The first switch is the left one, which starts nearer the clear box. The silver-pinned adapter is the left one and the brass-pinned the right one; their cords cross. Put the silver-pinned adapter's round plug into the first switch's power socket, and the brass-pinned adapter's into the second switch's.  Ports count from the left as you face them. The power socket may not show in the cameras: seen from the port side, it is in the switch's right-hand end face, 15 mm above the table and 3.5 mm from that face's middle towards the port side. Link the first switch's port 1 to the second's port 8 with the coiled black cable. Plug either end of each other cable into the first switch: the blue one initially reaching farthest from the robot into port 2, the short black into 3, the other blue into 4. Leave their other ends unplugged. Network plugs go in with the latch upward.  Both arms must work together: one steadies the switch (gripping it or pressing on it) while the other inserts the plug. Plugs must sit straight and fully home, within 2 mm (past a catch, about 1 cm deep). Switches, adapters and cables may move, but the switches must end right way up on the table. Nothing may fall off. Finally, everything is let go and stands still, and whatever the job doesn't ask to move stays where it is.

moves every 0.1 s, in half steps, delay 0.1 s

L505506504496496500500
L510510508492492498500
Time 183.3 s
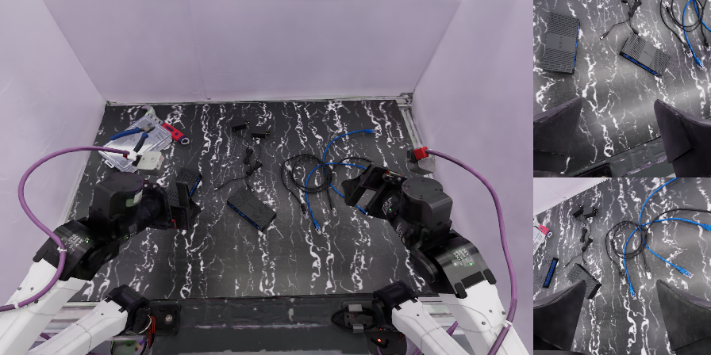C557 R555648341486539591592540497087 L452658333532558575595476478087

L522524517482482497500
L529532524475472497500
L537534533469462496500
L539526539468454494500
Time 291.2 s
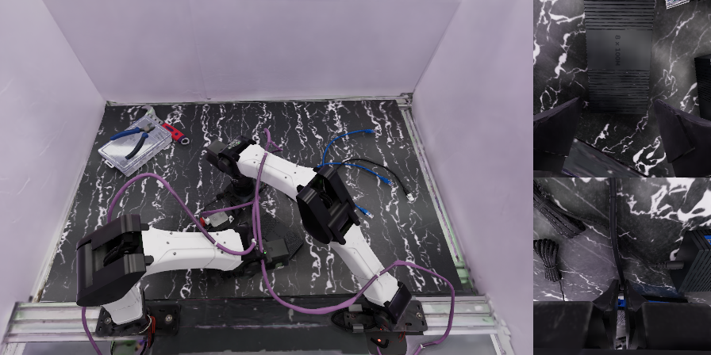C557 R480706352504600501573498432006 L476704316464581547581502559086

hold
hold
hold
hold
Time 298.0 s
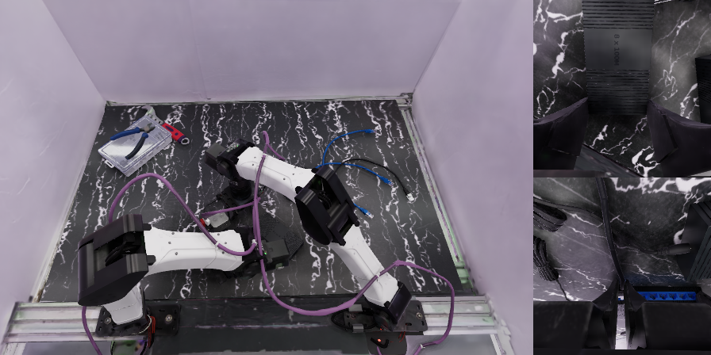C557 R477707349499600494563496422006 L477705316465581547581501559065

R498506482486520516495 L498558459474498500490
R497506480486520518495 L498558459475498501490
R497506480487520517495 L498558459475498501490
R494504480487518517495 L496558460473500503490
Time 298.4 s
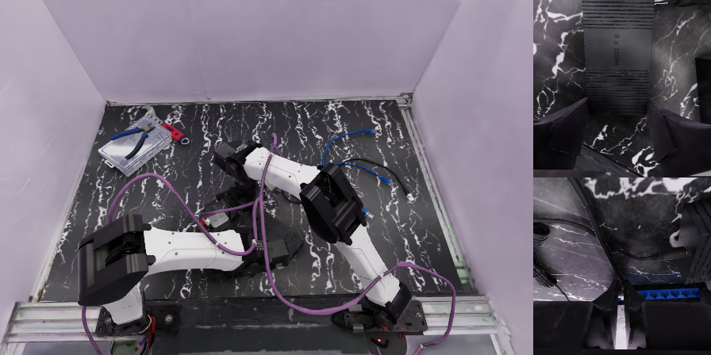C557 R477708348490599489555496417006 L477705316465581547581501559065

R494502483491512513495 L496556460473500503490
R495502484494508506495 L498558459475500501490
R496500486498504504495 L496558460475500501490
R496498486 L496556460475500501490
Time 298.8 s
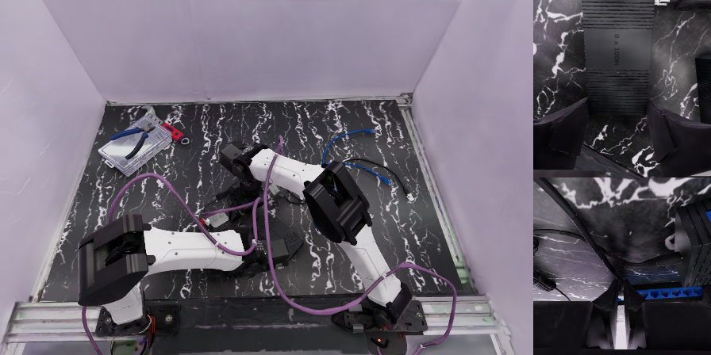C557 R477709347485598486551495414006 L477705316465581547581501559065

R496498486 L496558460475500501490
R496498486 L498556459475500501490
R494498487 L496556460475500501490
R494498487 L496558460475500501490
R480488475495500510495 L498558459475500501490
R462476462492496517495 L498556459475500501490
R449468452489494521495 L496556460473502503490
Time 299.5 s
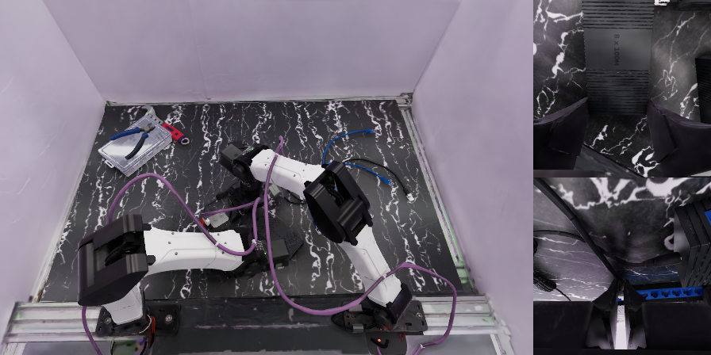C557 R477709347485598486550495413006 L477705316465581547581501559065

R437462440486490527495 L495556458474504504490
R428456434484488531495 L495556458474506504490
R418452426485486536495 L496556460473508505490
R419448428485484536495 L498556459473508505490
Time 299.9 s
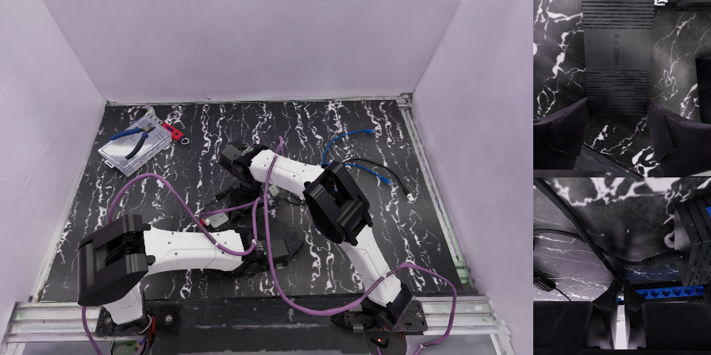C557 R476709346484598486550496413006 L476705316464581547580501559065

R428446434483486534495 L499556461474508504490
R430444440485486533495 L502556461474508504490
R427446444486488535495 L502556461474508504490
R432452441485486533495 L502556461474508504490
R437458438483486529495 L502556461474508504490
R439456432482486528495 L502556461474508504490
R442454426479486527495 L502556461474508504490
R439452432481486531495 L502556461474508504490
R435450437484486531495 L502556461474508504490
R457462454488490522495 L501552464476504503490
R474472469492494514495 L502550466477502500490
R478474472491494513495 L502550466477500500490
R490482480495498508495 L501544471481500500490
R500490488497500502495 L501538476484500501490
R508494495499500498495 L501534478486500500490
R514498500500502496495 L502530480487498499490
R519502504501502494495 L503528482488498500490
R519502504501502494495 L504528483488498500490
R517502501 L504522488490500499490
R512500497 L504518491493500500490
R511500495 L503512493494500499490
R511498495501500497495 L504508495497500499490
R512498497 L503504498499500498490
R512498497 L503504498
R512498497 L503504498
R513498499 L503504498
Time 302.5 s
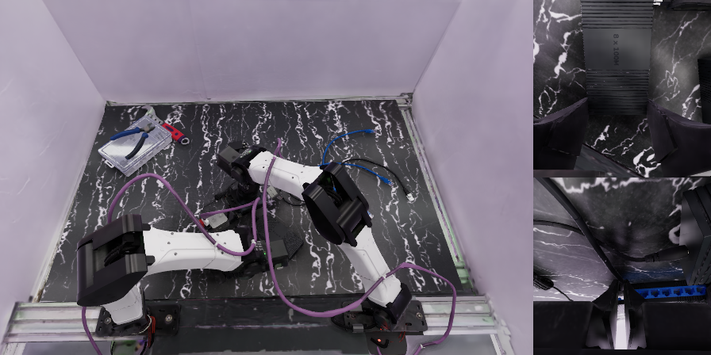C557 R475709346483598486550496413006 L476705316464581547580501560065

R511498498 L503504498
R509498499 L503504498
R508498497 L503504498
R508498497 L503504498
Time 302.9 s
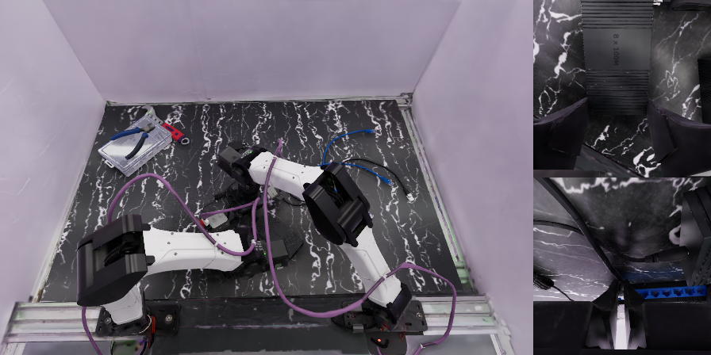C557 R475709346482597487550497413006 L476705316464581547580501560065

R508498497 L503504498
R508498497 L503504498
R508498497 L503504498
R508498497 L503504498
R508498497 L503504498
R508498497 L503504498
R508498497 L503504498
R507500496 L503504498
R505500497 L503504498
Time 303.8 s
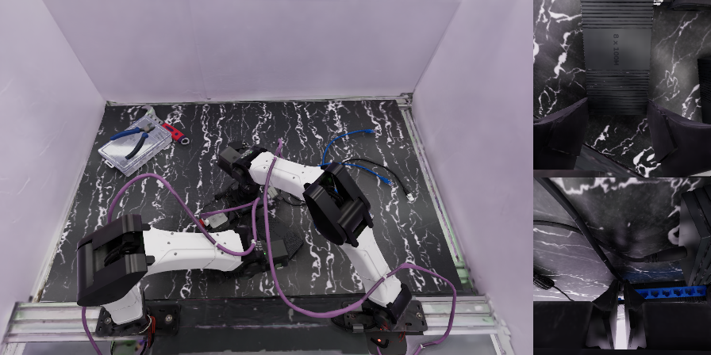C557 R475709346482598487549497413006 L476705316464581547580501560065

R505500497 L503504498
R505500497 L503504498
R505500497 L503504498
R504500495 L503504498
R502500496 L503504498
R502500496 L503504498
R503500498 L503504498
R503500498 L503504498
R502500496 L502504496
R502500496 L503504498
R496500498497500499515 L503504498
R491500501497500499515 L503504498
R489500502500500500513 L503504498
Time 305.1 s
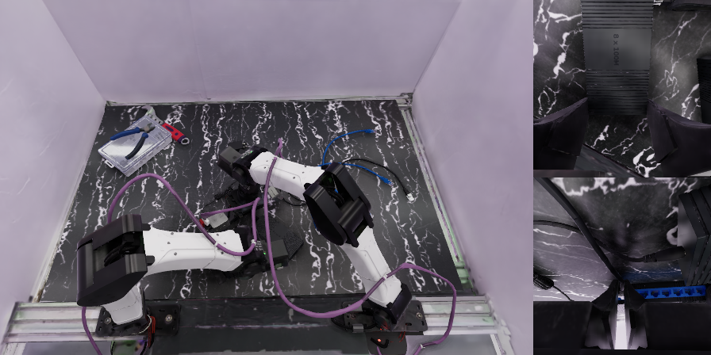C557 R476709345484598487549496413012 L476705316465581547580501559065

R481502512 L502504496
R486498516503500505500 L503504498
R494490520503500508500 L503504498
R501470521503496508500 L503504498
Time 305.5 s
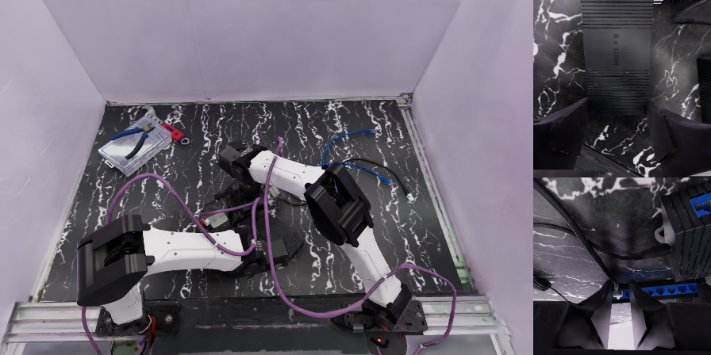C557 R477708345487598486549494413020 L476705316465581547580501559065

R506452517504492510500 L503504498
R524440516505482508500 L502504496
R535434511508472509500 L502504496
R546440506508456509500 L503504498
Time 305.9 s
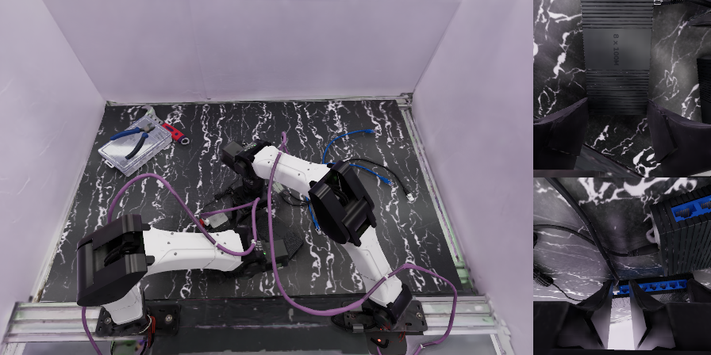C557 R482704346489598485552493415020 L476705316465581547580501559065

R550454509512448511500 L502504496
R552468512515442512500 L503504498
R555478513516438511500 L503504498
R555482513516436511500 L502504499
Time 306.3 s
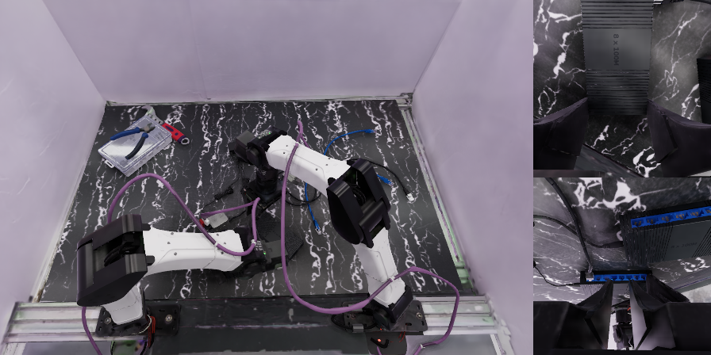C557 R493695344493598483570492429020 L476705316465581547580501559065

R553486514517436513500 L503504498
R554498518517436513500 L503504498
R556508522519436512500 L502504499
R556516529519436512500 L502504499
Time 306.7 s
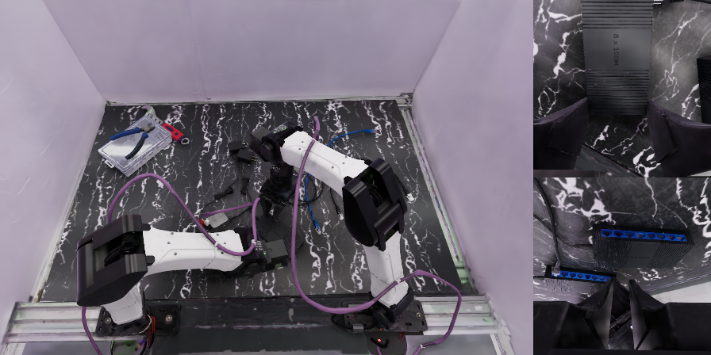C557 R506692342498599483587494451020 L476705316465581547580501559065

R555524532519436512500 L503504498
R551528536523436514500 L502504499
R550532542524436516500 L503504498
R545532545527436516500 L502504499
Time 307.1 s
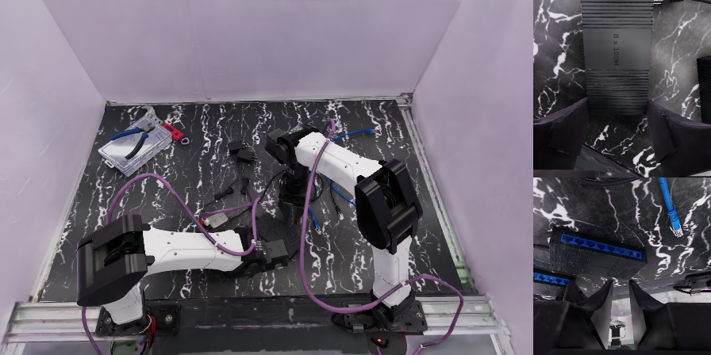C557 R520693340504598483597492478020 L476705316464581547580501559065

R535530551527442516500 L502504499
R520528554527452516500 L502504499
R511528555525458517500 L502504499
R503526554525464517500 L503504498
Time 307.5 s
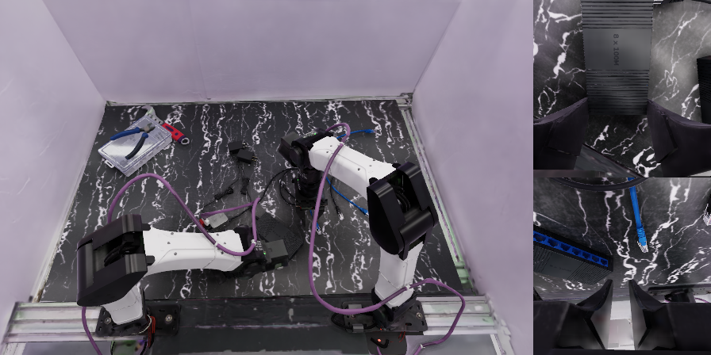C557 R530695339506599486600494503020 L476705316464581547580501559065

R500526552522470517500 L503504498
R495524553522476517500 L502504499
R490522551522480517500 L502504499
R485522552521484515500 L503504498
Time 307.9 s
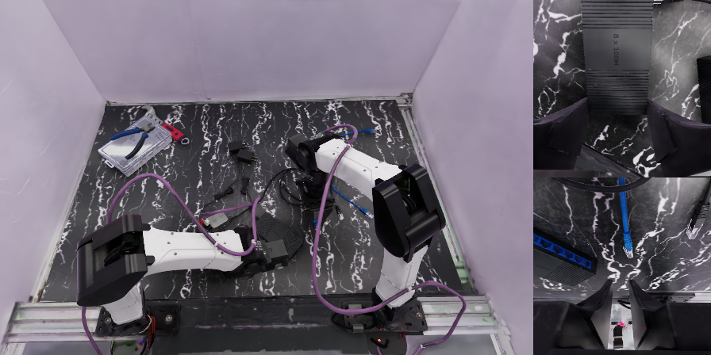C557 R535696340507599487598496517020 L476705316464581547580501559065

R482520551521486515500 L502504499
R482520551521488515500 L502504499
R486522549521488515500 L502504499
R483520548521490515500 L502504499
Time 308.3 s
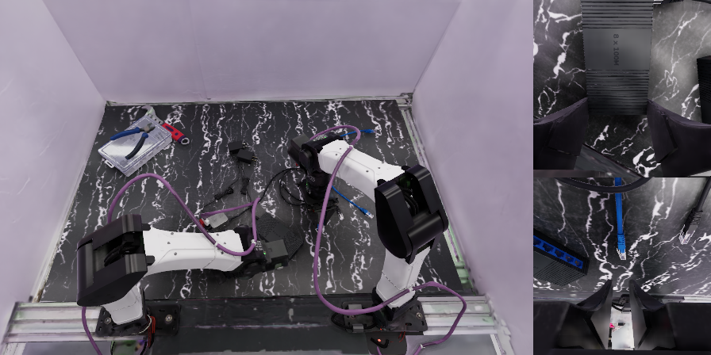C557 R537697340507599488597496524020 L476705316464581547580501559065

R477518550521494515500 L501504497
R471518551521496515500 L503504498
R470518550521498515500 L502504499
R470518550520500516500 L502504499
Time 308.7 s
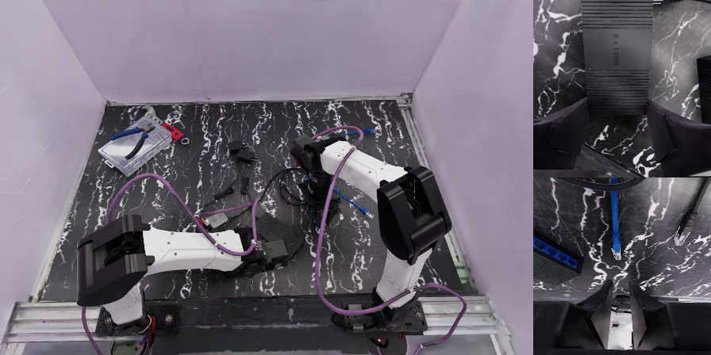C557 R539697340507599489596496527020 L476705316464581547580501559065

R469518548520500516500 L502504499
R470516547518502514500 L502504499
R472514541516502514500 L502504499
R475512532512502511500 L503504498
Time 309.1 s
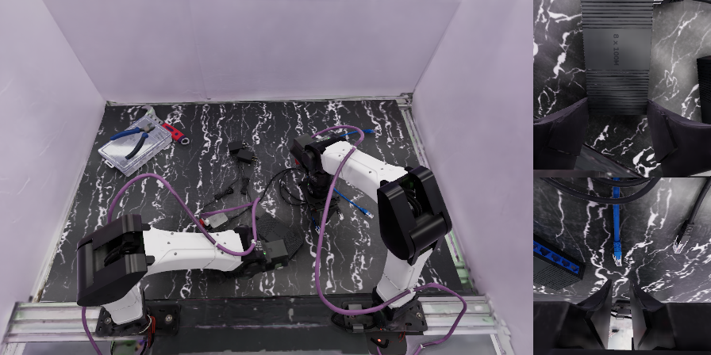C557 R538698342505600493596497528020 L476705316464581547580501559065

R480510524510500508500 L502504499
R485508517506500506500 L502504499
R490506511 L502504499
R495506503 L503504498
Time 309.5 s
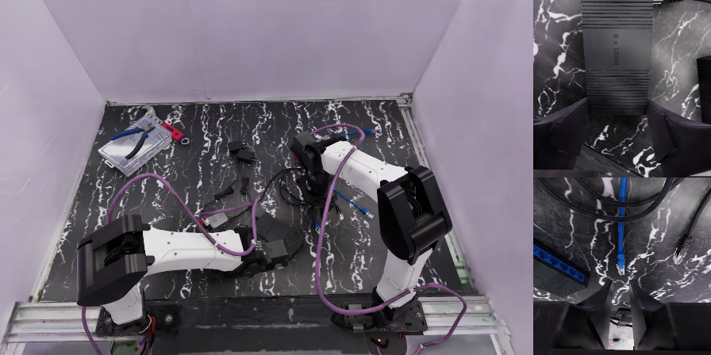C557 R536699346502600498596499527020 L476705316464581547580501559065

R497504499 L502504499
R501504497 L502504499
R501504497 L502504499
L503504498
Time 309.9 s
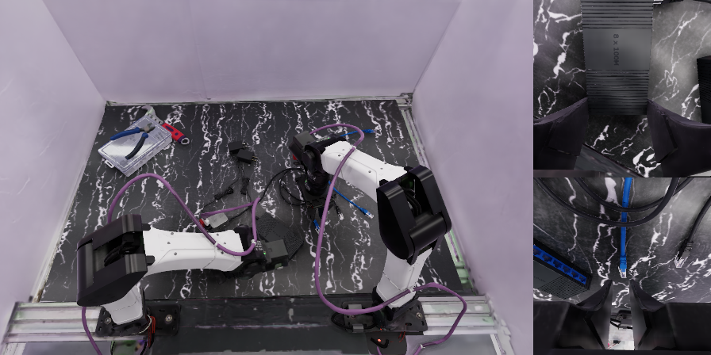C557 R535699346501600498596500527020 L476705316464581547580501559065

L502504499
L502504499
L502504499
L503504498
R499506503 L502500499500500500522
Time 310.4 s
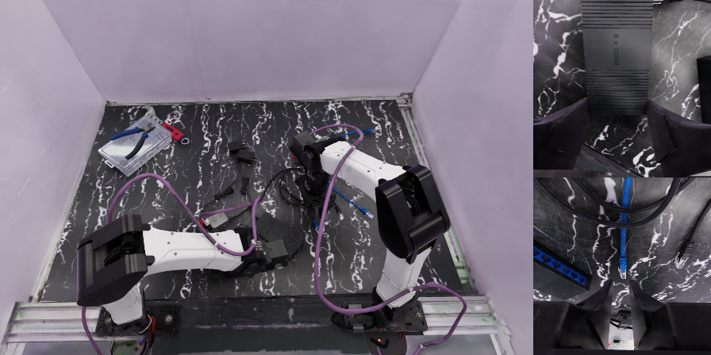C557 R535700346501600498596500527020 L476705316464581547580501559065

R498512508501498502500 L502496499500500500522
R499530513500494500500 L502484499500500500521
R497546514500492500500 L502466499
R499552513501492502500 L504440495
